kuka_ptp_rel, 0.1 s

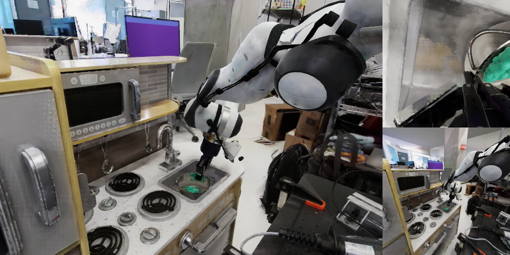R joints 0 86 -32 -61 69 135 -74, 699 -221 -13, 19 18 -97, -33 94 11, 6. Camera 231 396 492, 60 -71 -36, -75 -66 4

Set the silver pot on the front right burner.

PTP_REL {A1 0.66, A2 -1.93, A3 -0.28, A4 -2.21, A5 -0.01, A6 -0.34, A7 -0.46}
GRIP(0.0)
